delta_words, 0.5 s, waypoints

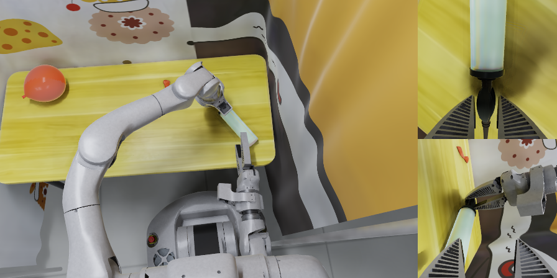R 91 1125 348, -8 14 99, 13 -98 15, 82. L 4 1194 536, 10 96 26, -75 25 -62, 37. Camera 1231, -1 95 31, 100 1 0

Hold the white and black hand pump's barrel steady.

L down 5 away 1 tipaway 0 close 37
